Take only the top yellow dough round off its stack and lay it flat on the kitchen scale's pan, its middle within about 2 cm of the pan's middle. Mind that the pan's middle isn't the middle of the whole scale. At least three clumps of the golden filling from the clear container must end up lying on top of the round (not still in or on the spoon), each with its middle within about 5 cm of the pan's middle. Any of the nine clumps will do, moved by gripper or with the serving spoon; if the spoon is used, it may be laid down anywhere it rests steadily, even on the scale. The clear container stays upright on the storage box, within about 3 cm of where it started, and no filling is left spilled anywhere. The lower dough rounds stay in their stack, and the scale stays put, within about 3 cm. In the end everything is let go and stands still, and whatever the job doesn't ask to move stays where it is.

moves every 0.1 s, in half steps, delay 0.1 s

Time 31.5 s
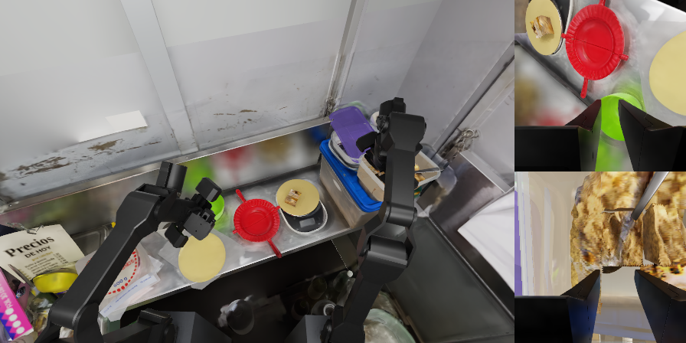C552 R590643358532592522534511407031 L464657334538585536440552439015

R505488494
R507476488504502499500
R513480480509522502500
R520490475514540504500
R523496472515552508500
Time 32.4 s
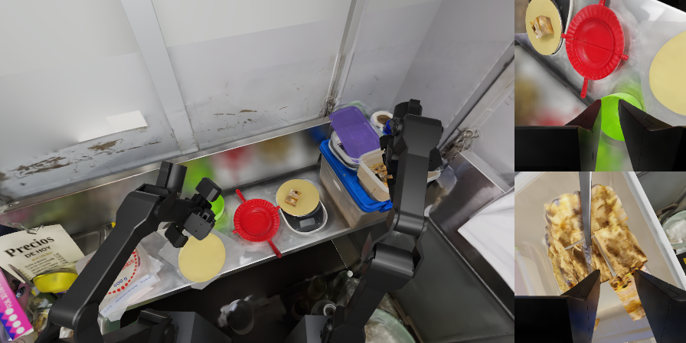C552 R596640350537591519494522403031 L464657334538585536440552439015

R501518498
R500512500
R499504502
R498502507
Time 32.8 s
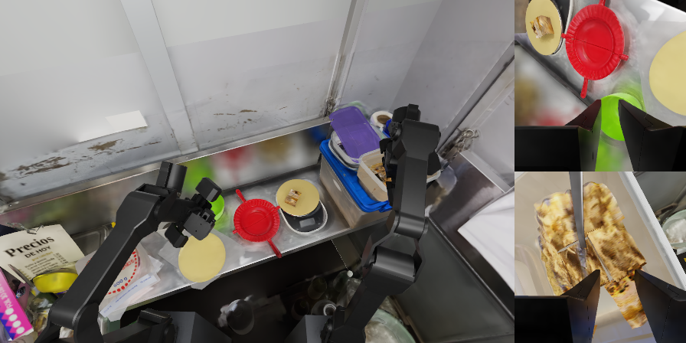C552 R597642350538591518493523403031 L464657334538585536440552439015

R495500512
R495500510
R496500509
R498500507
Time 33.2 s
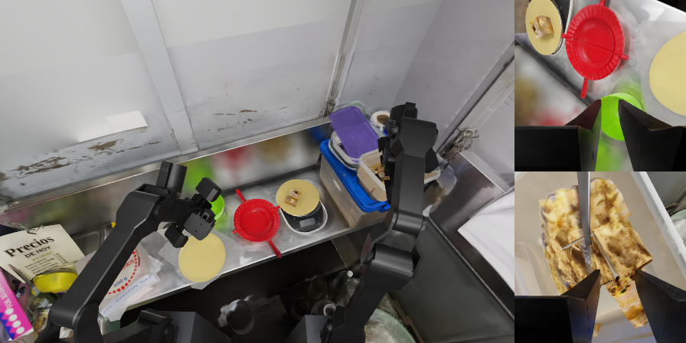C552 R596642351538591518493522403031 L464657334538585536440552439015

hold
hold
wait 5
R497500505
R495500512
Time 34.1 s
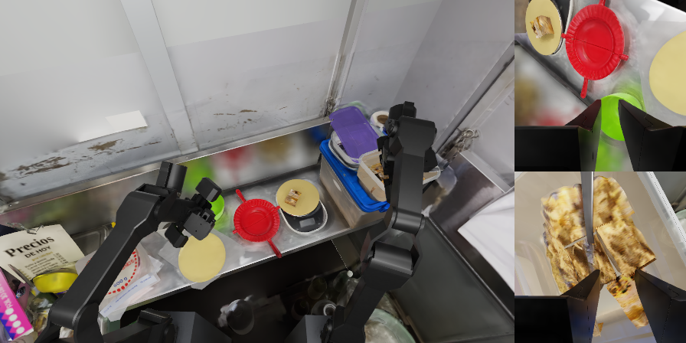C552 R596642352538591518493522403031 L464657334538585536440552439015

R494502516
R495500518
R496484509506500498500
R497466503511500495500
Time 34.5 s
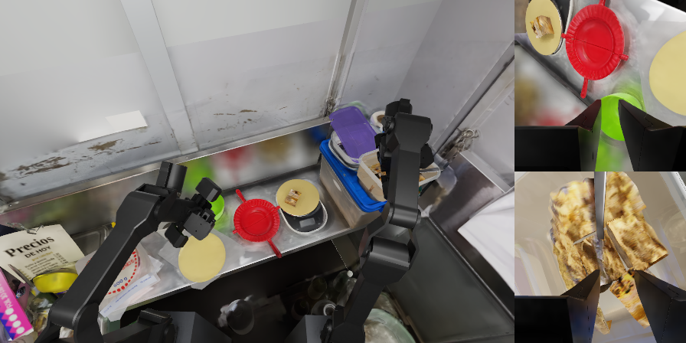C552 R595642355538591519493523403031 L464657334538585536440552439015

R489458491505484490500
R481456485497468484500
R468454476490450480500
R462448470489444476500
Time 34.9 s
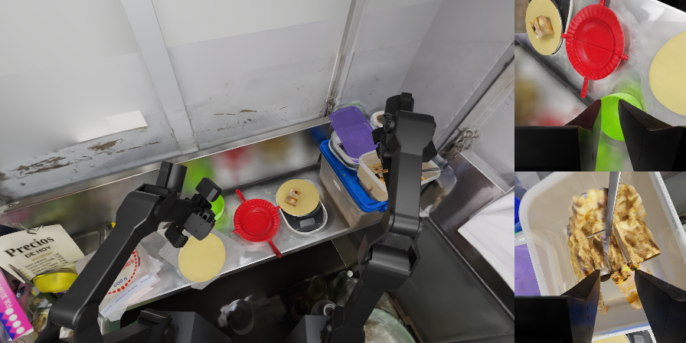C552 R592634353541587526509525404031 L464657334538585536440552439015

R467460474490454480500
R480472481492468486500
R490490493496484495500
R497496497
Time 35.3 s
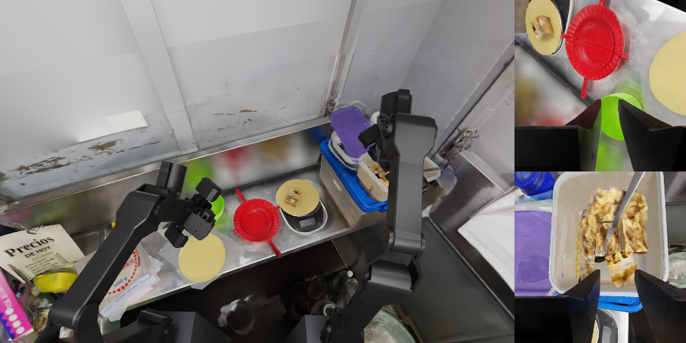C552 R586626349542585533539517409031 L464657334538585536440552439015

hold
hold
hold
R508514506492492500500
R518530511484484501500
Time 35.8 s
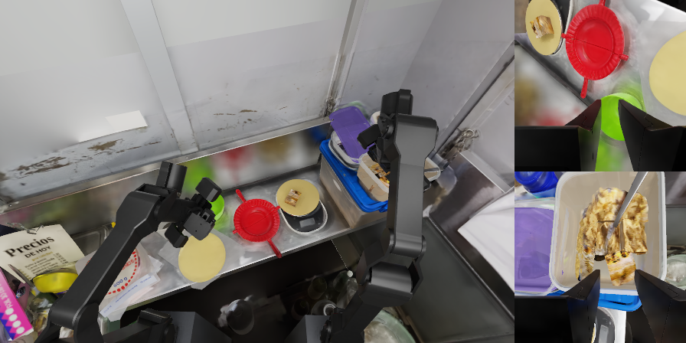C552 R586626349541585534540516410031 L464657334538585536440552439015

R525546515475476501500
R526554517474472503500
R520558513475482507500
R514556506479494508500
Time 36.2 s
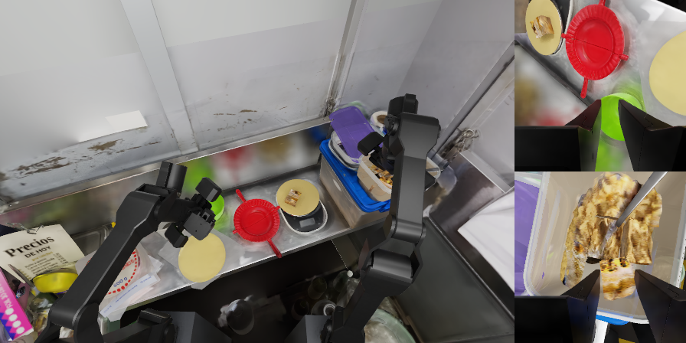C552 R591636352534590525554503416031 L464657334538585536440552439015

R507544502483500507500
R505534503487500506500
R503524503491500505500
R504524501491500505500
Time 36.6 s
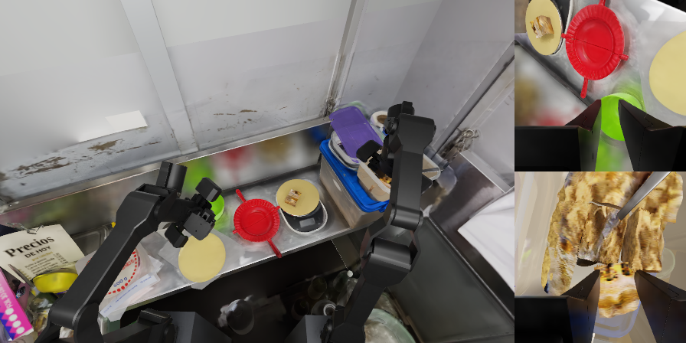C552 R593644353529594515554497416031 L464657334538585536440552439015

R502514501
R501506502
R500504500
R498504501
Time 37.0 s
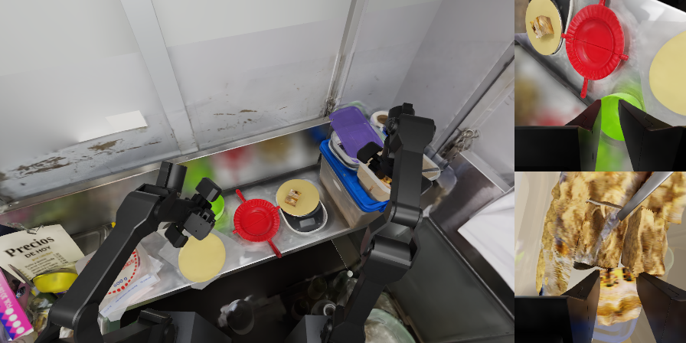C552 R593646353528595513554496416031 L464657334538585536440552439015

hold
R500502500500500500484
R500502500500500500484
R500502500500500500490
R500502500500500500493
R500502500500500500494
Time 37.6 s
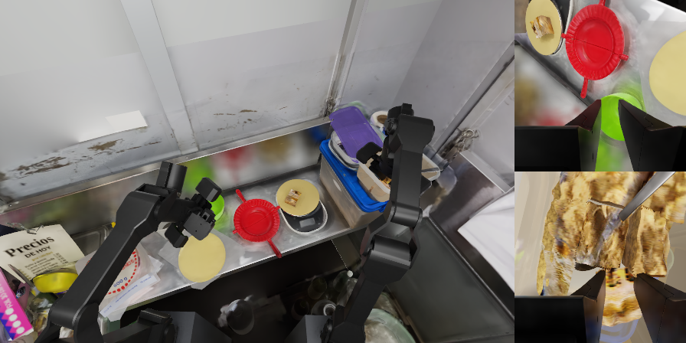C552 R593647353528595513554496416021 L464657334538585536440552439015

R500500500500500500494
R500500500500500500504
R501482502507500496500
R503462503513500494500
R506438507524500489500
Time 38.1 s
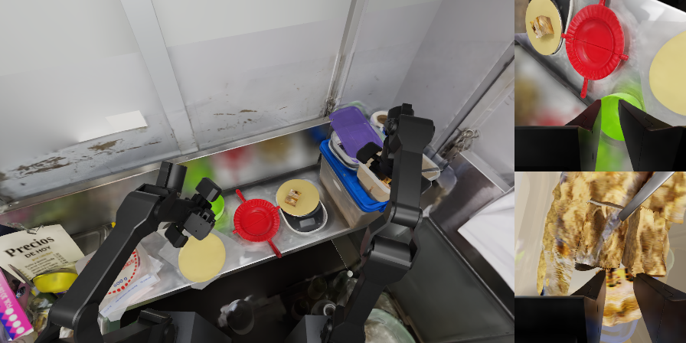C552 R593646353528595514554496416021 L464657334538585536440552439015

R509418510533500484500
R494406508538498480500
R481398508540496480500
R423436500521488487500
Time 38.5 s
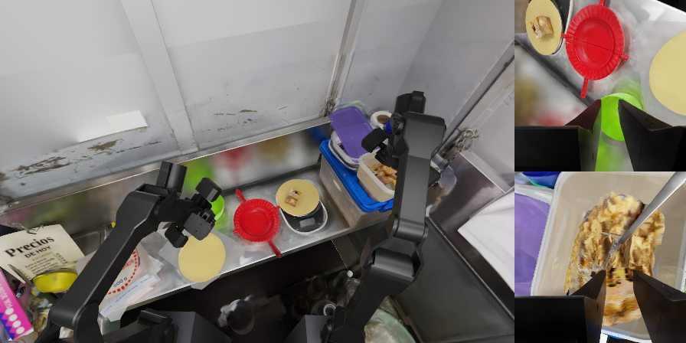C552 R593630355538586535556508418021 L464657334538585536440552439015

R376478490501484496500
R357516488488480501500
R361532489488478503500
R374556495491478505500
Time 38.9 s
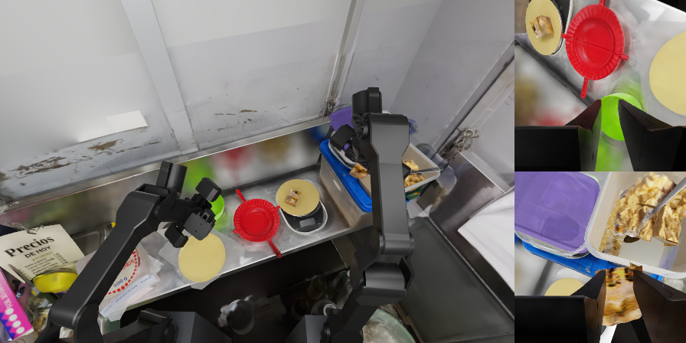C552 R569627354536584540566507425021 L464657334538585536440552439015

R379576500491478505500
R390590503488478503500
R395594506490478503500
R428598532489480499500
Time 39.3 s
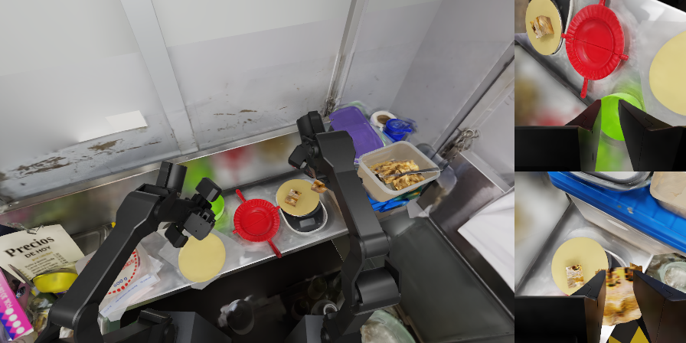C552 R548640354529588538576504435020 L464657334538585536440552439015

R456598557490482495500
R502588577491486492500
R529578585493488492500
R536570566499494496500
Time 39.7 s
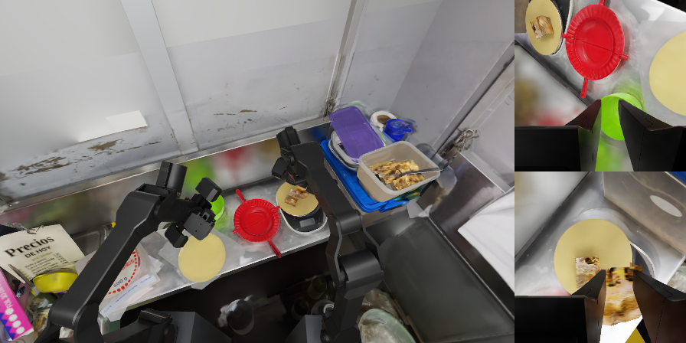C552 R538661363526590535584497445020 L464657334538585536440552439015

R528572544
R513566521
R507558510
R501546504
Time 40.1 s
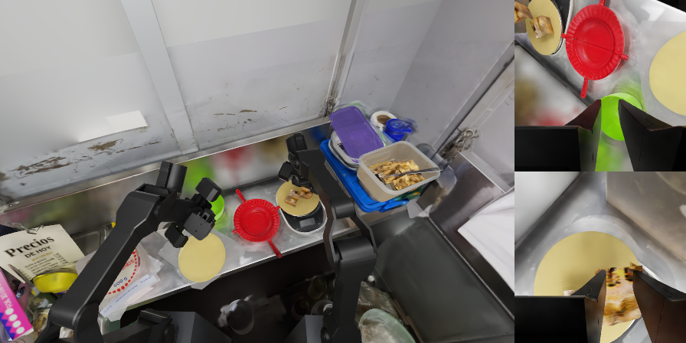C552 R544678372527590534585494447020 L464657334538585536440552439015

R499538502
R499518502
R501504502
R501496502
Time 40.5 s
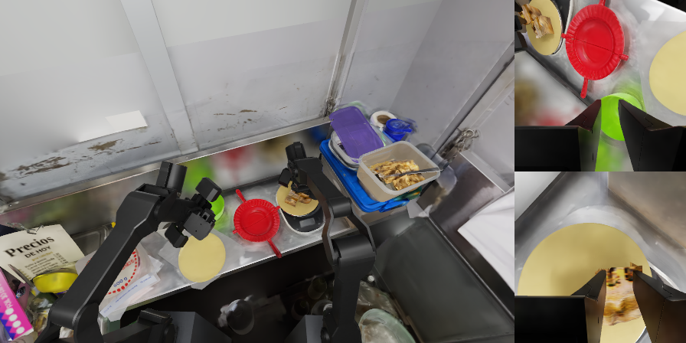C552 R544684372527590534585494448020 L464657334538585536440552439015

R501496502
R501496504
R501496502
R501496502
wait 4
R502500499500500500522
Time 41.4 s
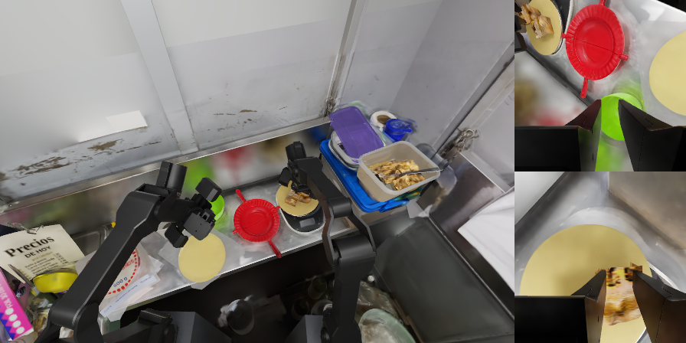C552 R544684372527590534585495448020 L464657334538585536440552439015

R500500500500500500522
R496476495500500500513
R493454492
R485428477502504499500
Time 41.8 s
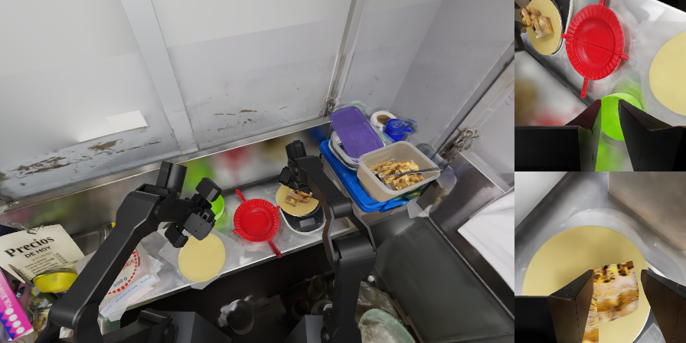C552 R544681372527590534585495448042 L464657334538585536440552439015

R479416463504508499500
R471404436506512507500
R468398418506516513500
R499386427510520512500
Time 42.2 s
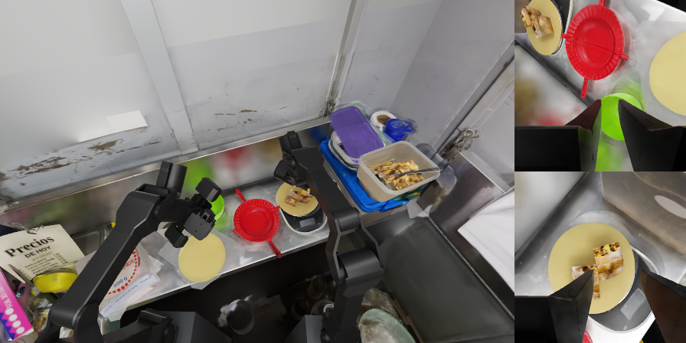C552 R539663363527589536582498443042 L464657334538585536440552439015

R536380444511524509500
R578388469511524503500
R598394486512524499500
R620412498512526497500
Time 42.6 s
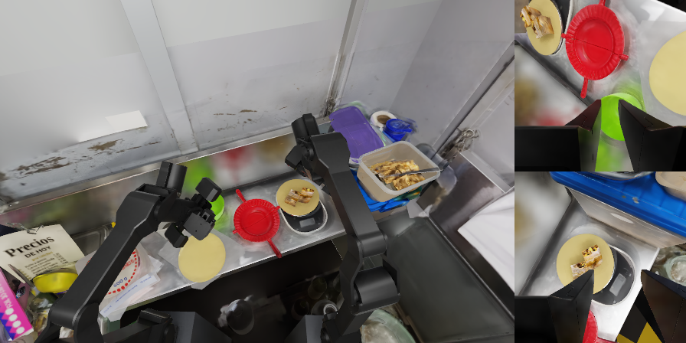C552 R548640354529588539571508430042 L464657334538585536440552439015

R628424502512526497500
R636452510511528495500
R640472515510530493500
R630494518506526492500
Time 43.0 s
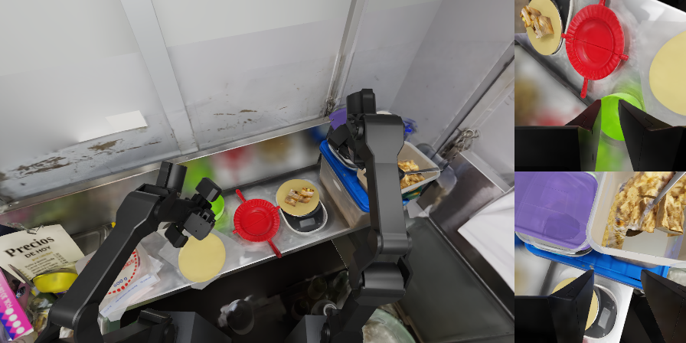C552 R574626355539583539557512419042 L464657334538585536440552439015

R616506518505522494500
R581508512503514497500
R557504508504510499500
R524502505
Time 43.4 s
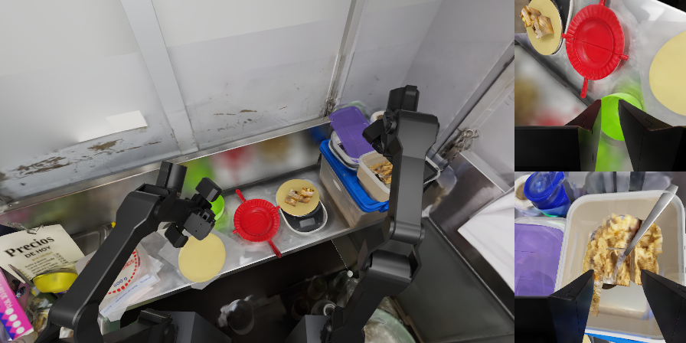C552 R595627357547581536546513412042 L464657334538585536440552439015

R509502502
hold
hold
hold
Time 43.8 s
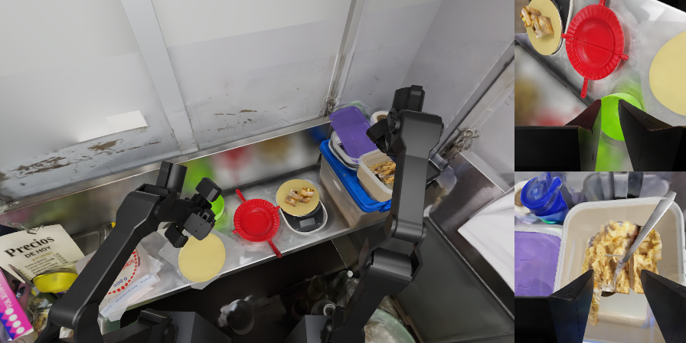C552 R597627358547580536545514412042 L464657334538585536440552439015

hold
R517502509501498496488
R536504516500496492488
R560508528500494487500
R575510534501494483500
R568518532497494484500
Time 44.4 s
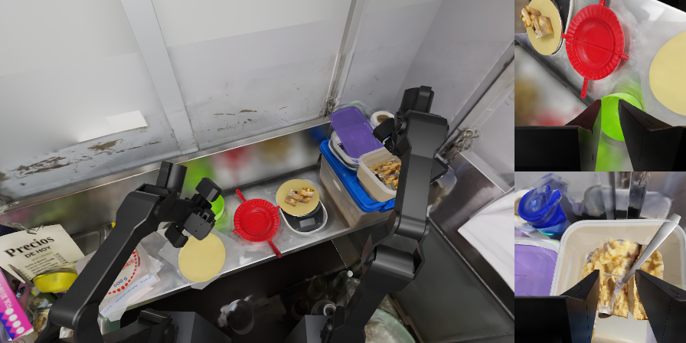C552 R605628362551577538548511413031 L464657334538585536440552439015

R556528527493496490500
R529540514487500498500
R510544505484504503500
R502538499484504503500
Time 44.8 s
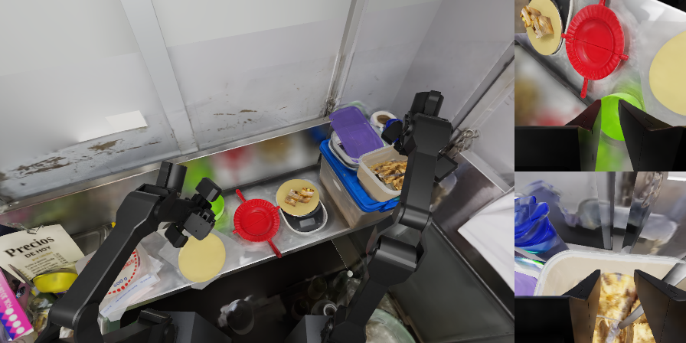C552 R614635366554577535551504414030 L464657334538585536440552439015

R500530500488502503500
R500522500492504502500
R498522501492504502500
R499516498502512506500
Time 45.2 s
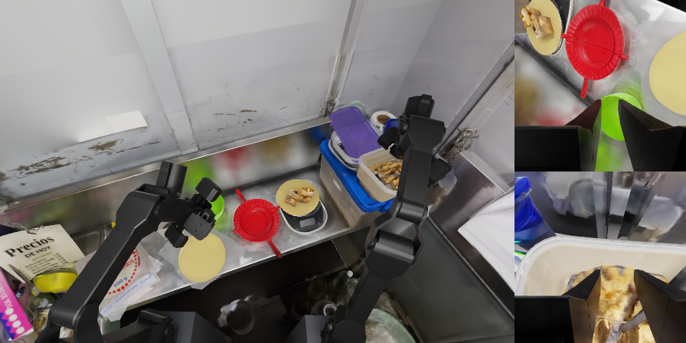C552 R614641366553580528549498413030 L464657334538585536440552439015

R500512500509518508500
R500510500506514507500
hold
hold
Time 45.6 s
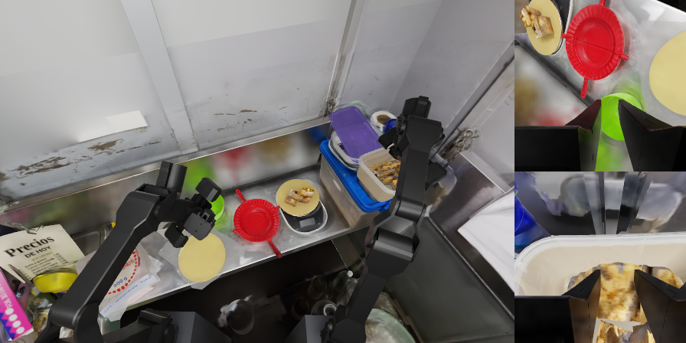C552 R614643366553581526541502409030 L464657334538585536440552439015

hold
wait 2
R502500499500500500483
R502502499500500500483
R500500500500500500489
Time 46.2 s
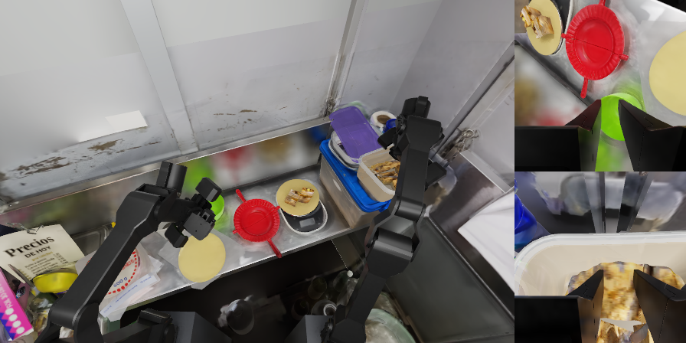C552 R614643366552581525541502409022 L464657334538585536440552439015

R499500498500500500493
R500498500500500500493
R500500500500500500493
R501500502500500500504
hold
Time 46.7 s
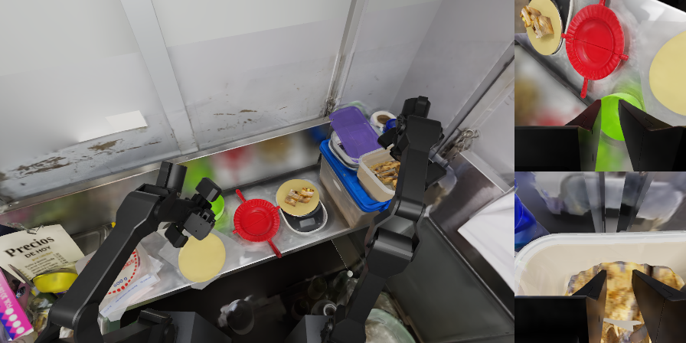C552 R614643366552581525541502409019 L464657334538585536440552439015

hold
R493480498506498498500
R488462495512496499500
R479436494522494498500
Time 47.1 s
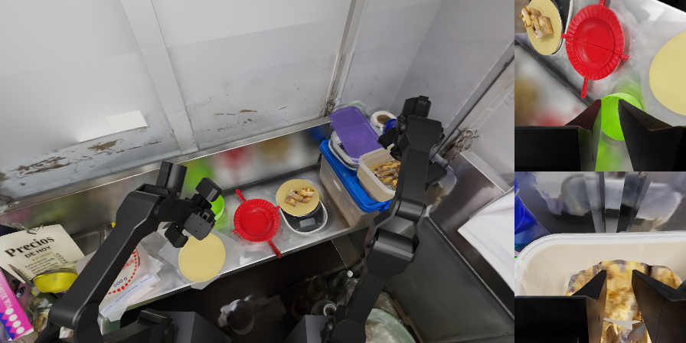C552 R613641365552581527541504409019 L464657334538585536440552439015

R474424491528492496500
R452414485527490494500
R432410480522488491500
R394444473510480497500
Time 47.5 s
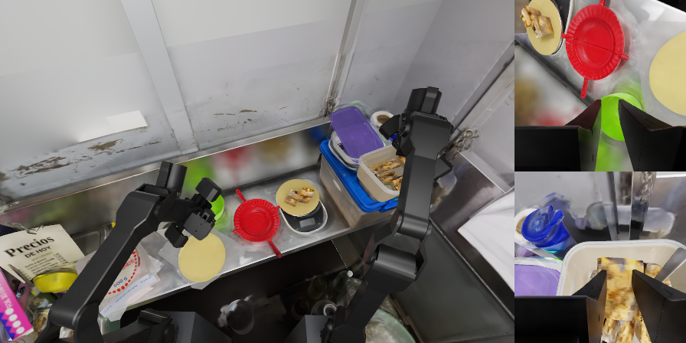C552 R606625364553573544547518414019 L464657334538585536440552439015

R369482466498472501500
R354508466493466504500
R352512466493466504500
R359532473491466505500
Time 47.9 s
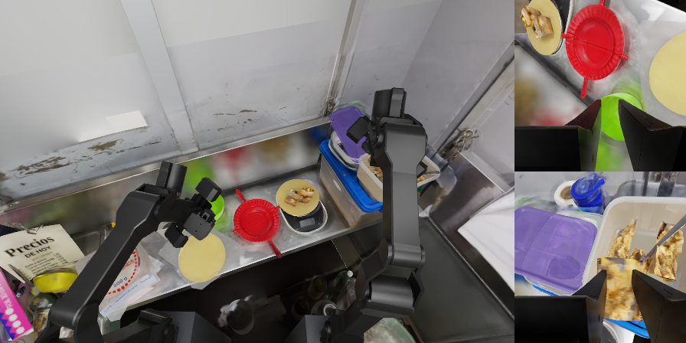C552 R583620358545572553561518423019 L464657334538585536440552439015

R362550478489466505500
R378578488488468503500
R389594497490470503500
R396608508490470501500
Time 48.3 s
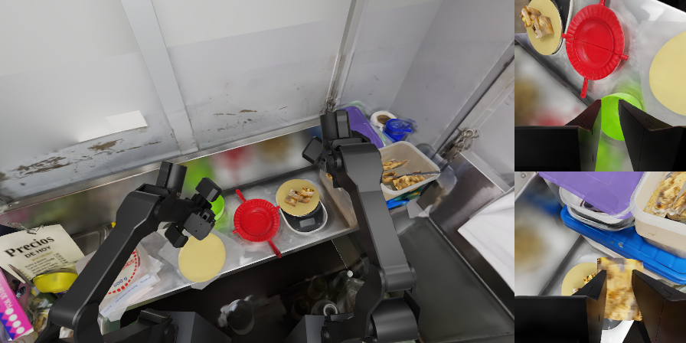C552 R553632354528578556579515440019 L464657334538585536440552439015

R401612512489472499500
R427598549491476492500
R448582586492478488500
R478562609494480487500
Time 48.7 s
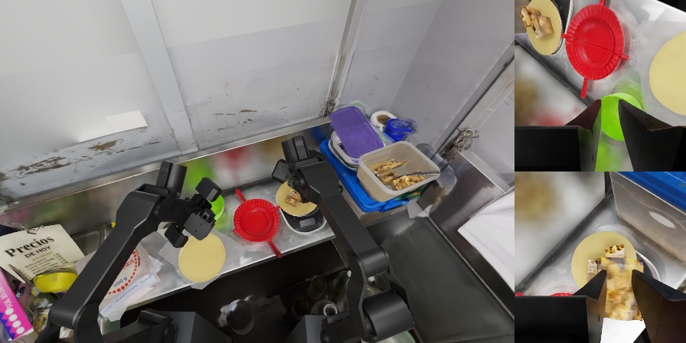C552 R536651357520581555588511453019 L464657334538585536440552439015

R494552614495482489500
R512560584496490495500
R520574553
R515574523
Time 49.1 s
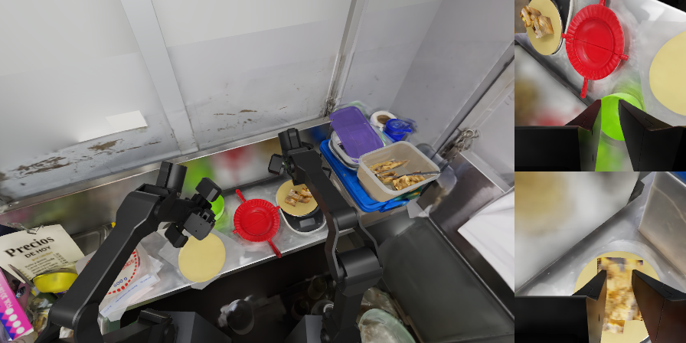C552 R535667378519582554593502464019 L464657334538585536440552439015

R507564510
R501550504
R501544502
R500524500
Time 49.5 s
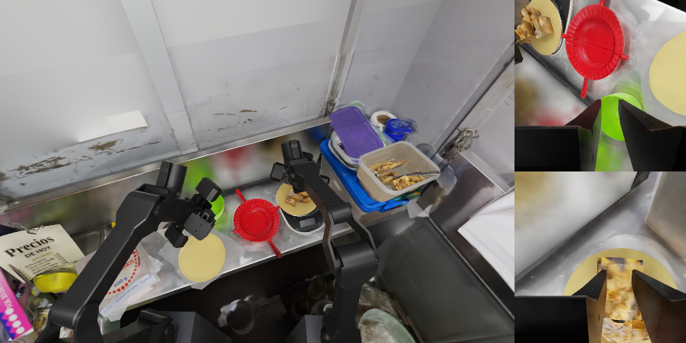C552 R537679380519582554593502464019 L464657334538585536440552439015

R500508500
hold
hold
hold
R500498500500500500522
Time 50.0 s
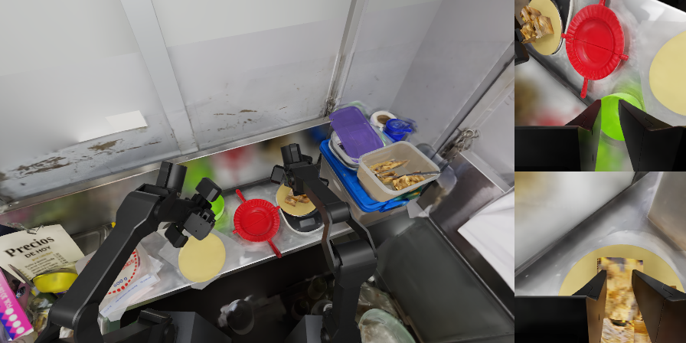C552 R537681380519582554593502464019 L464657334538585536440552439015

R500498500500500500522
R499478496502500499514
R497460488
R495440468
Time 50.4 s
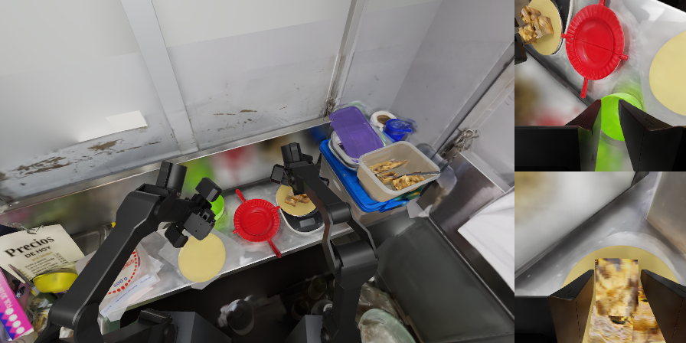C552 R537679380519582554593502464042 L464657334538585536440552439015

R494430452
R496434422499500502500
R496442401
R497450399
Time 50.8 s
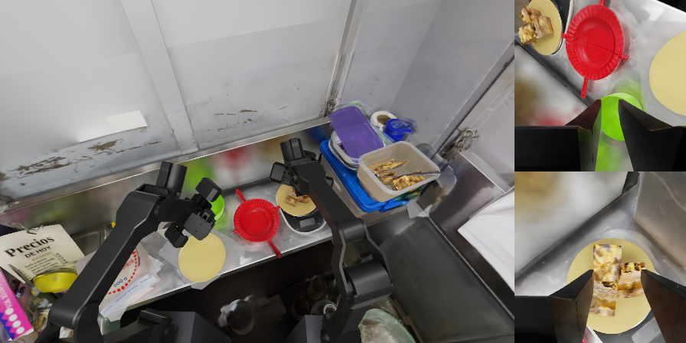C552 R536665368518582555593503464042 L464657334538585536440552439015

R498456409499498502500
R499470434
R499480454
R498492480
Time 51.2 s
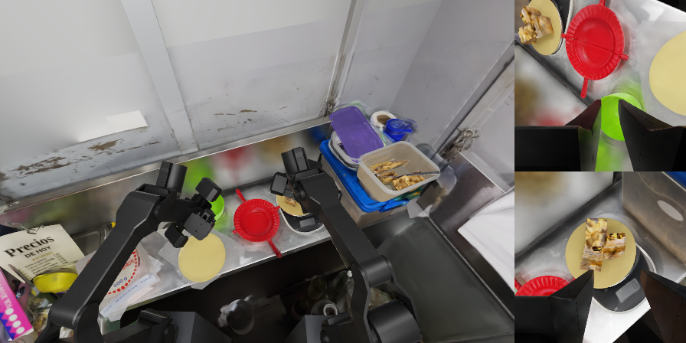C552 R535657353517582555594504465042 L464657334538585536440552439015

R500498494
hold
hold
hold
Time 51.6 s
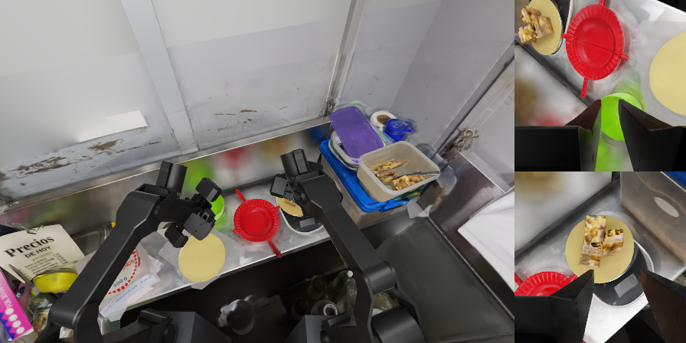C552 R535655351517582555594504465042 L464657334538585536440552439015

hold
hold
hold
hold
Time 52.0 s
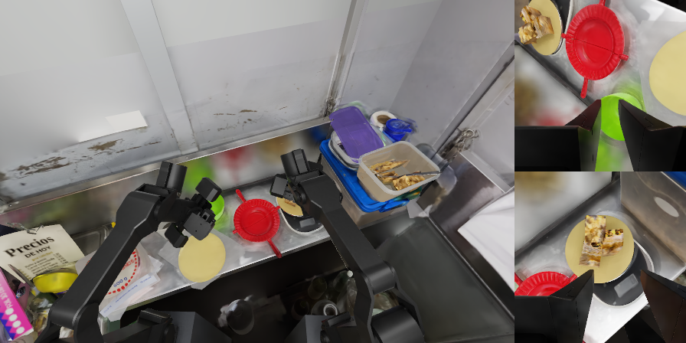C552 R535656351517582555594504465042 L464657334538585536440552439015

hold
hold
hold
hold
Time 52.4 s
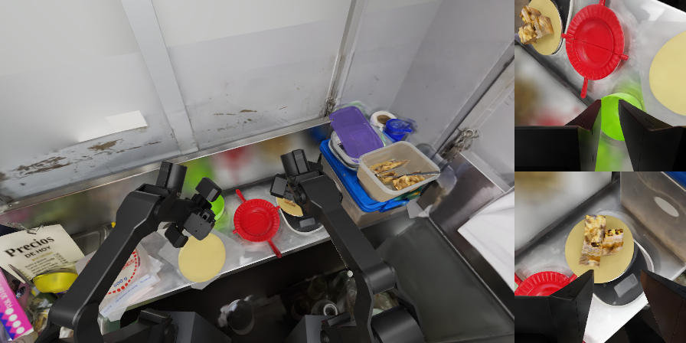C552 R535656351517582555594504465042 L464657334538585536440552439015

hold
hold
hold
hold
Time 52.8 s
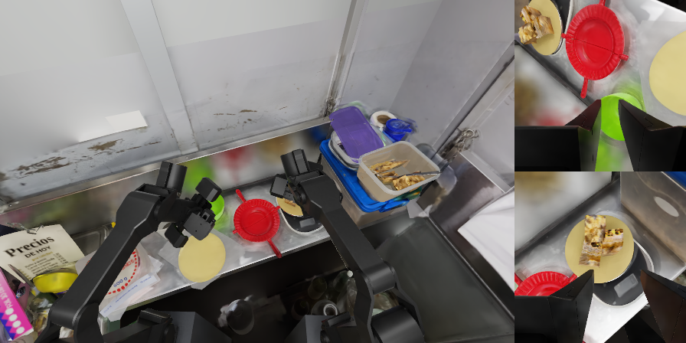C552 R535656351517582555594504465042 L464657334538585536440552439015

done
